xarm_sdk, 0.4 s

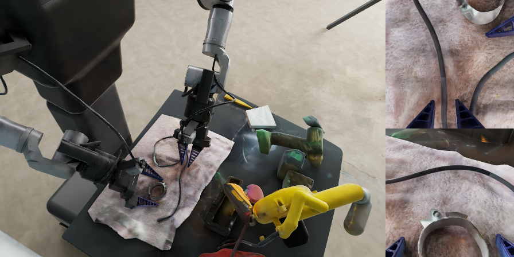R 232 -113 14, 80 30 -53, 35 -94 0, 84. L 265 10 20, 5 -67 -74, -100 -8 1, 21. Camera 494 -397 804, -27 55 -79, 90 44 0
right.set_servo_cartesian([231.6, -112.5, 13.8, -179.6, -58.3, 20.1])
right.set_gripper_position(688)
left.set_servo_cartesian([265.2, 9.7, 20.1, 179.6, -42.3, -84.9])
left.set_gripper_position(176)

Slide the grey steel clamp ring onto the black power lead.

right.set_servo_cartesian([232.3, -113.8, 13.5, -179.5, -58.2, 19.8])
right.set_gripper_position(678)
left.set_servo_cartesian([266.5, 7.3, 17.6, 179.6, -42.3, -84.9])
left.set_gripper_position(174)
